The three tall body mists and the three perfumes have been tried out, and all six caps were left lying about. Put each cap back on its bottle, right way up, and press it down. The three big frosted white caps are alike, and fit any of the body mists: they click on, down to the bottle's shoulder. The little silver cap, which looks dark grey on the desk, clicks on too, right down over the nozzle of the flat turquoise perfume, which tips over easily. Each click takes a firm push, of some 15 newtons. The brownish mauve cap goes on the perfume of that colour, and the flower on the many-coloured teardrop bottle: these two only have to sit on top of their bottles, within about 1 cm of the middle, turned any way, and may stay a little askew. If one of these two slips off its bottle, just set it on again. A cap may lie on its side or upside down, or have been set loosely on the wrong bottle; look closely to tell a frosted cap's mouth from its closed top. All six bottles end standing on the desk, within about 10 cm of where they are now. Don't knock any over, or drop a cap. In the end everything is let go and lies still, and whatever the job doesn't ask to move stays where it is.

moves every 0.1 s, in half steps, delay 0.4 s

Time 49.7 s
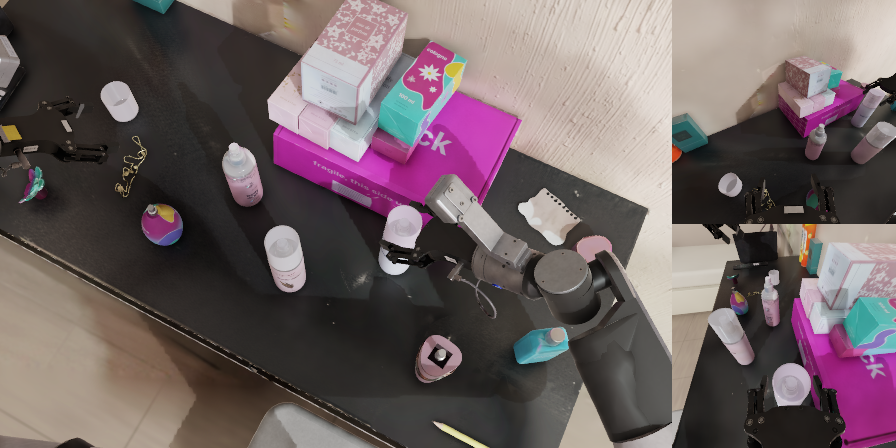C569 R524719333434557549560501580070e599689225 L420702364567559545555500417070e378682255

R575512485497514499500
R577524491497516499500
R578530493497518499500e508516455
R576532493498520501500e504518454
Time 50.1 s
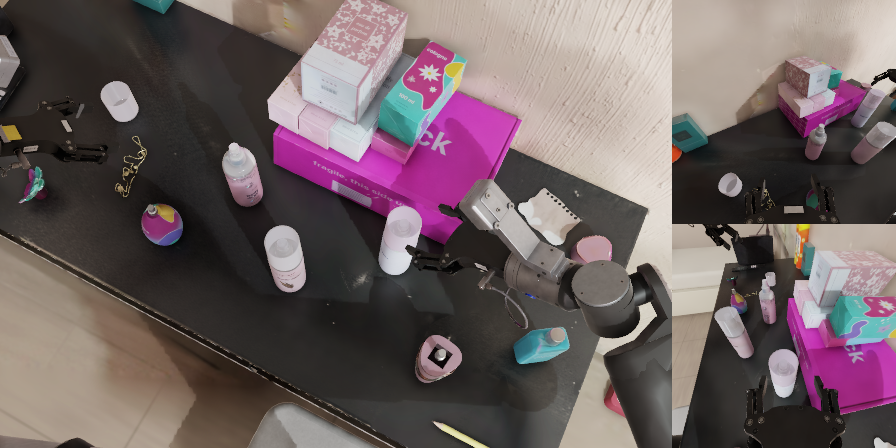C569 R536713329436557553564501577070e603687219 L420702364567559545555500417070e378682255

R573536492498522501500
R573538490497522499500
R571538491497520499500
R571538493498522501500
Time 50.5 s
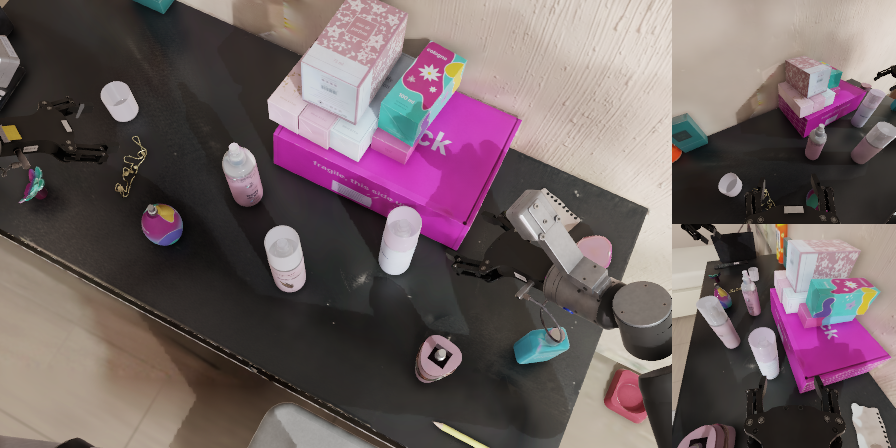C569 R550716328443557560573500569070e605687211 L420702364567559545555500417070e378682255

R572538495498522501500
R573542492497522499500
R576542493497522499500
R571540493497522499500
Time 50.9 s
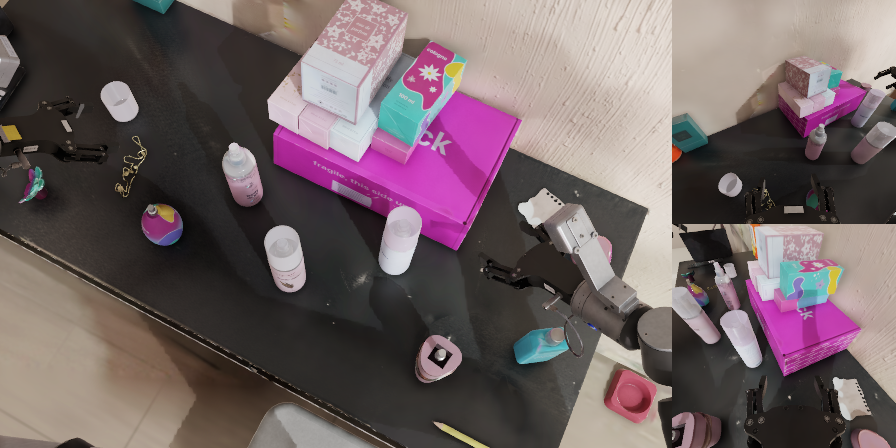C569 R564721328452556568582500557070e606689203 L420702364567559545555500417070e378682255

R573540492497522499500e492518477
R573540492498520501500e491518480
R571544493496522501500
R570542493496520499500
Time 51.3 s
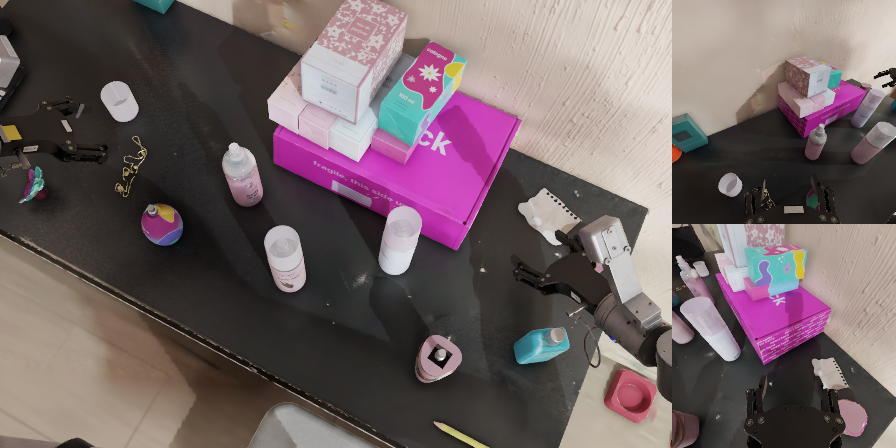C569 R577727328463556574590500545070e606690198 L420702364567559545555500417070e378682255

R565538493497516499500
R561534492497512499500
R548530492498510501500
R533522493498508501500
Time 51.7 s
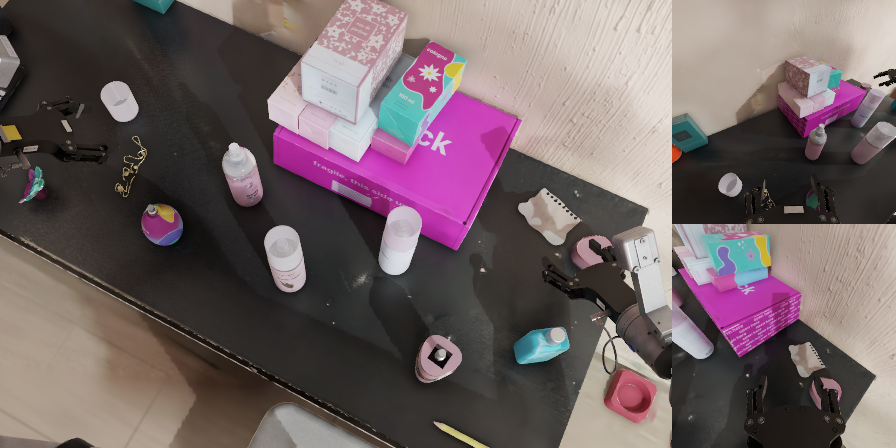C569 R590733327473556578595500532070e605692195 L420702364567559545555500417070e378682255

R527520493497506499500
R528518495
R528518495497504499500
R523516494
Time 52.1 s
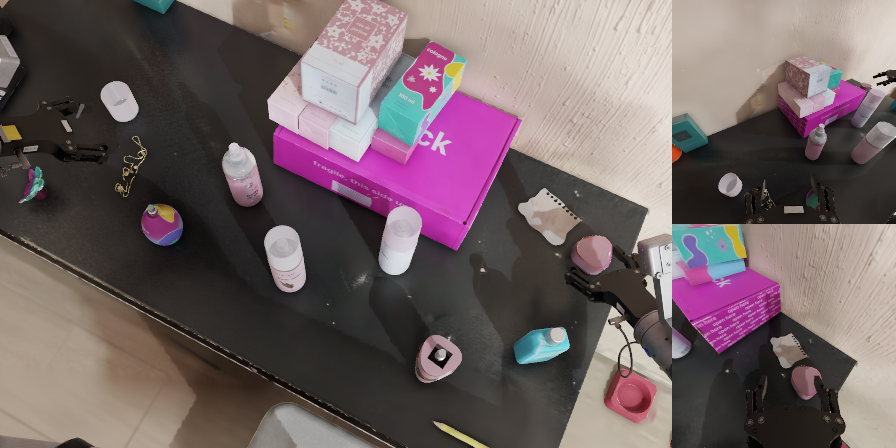C569 R599737327478556580597500526070e605692194 L420702364567559545555500417070e378682255

R518514496497504499500
R518514496
R518514496
R518514496498504501500
